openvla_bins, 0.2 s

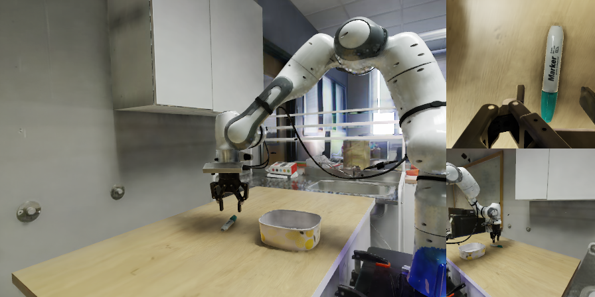R 26 219 938, 4 100 4, -94 3 34, 61. Camera 326, -4 -100 -5

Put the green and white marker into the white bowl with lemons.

128 137 128 128 128 128 255
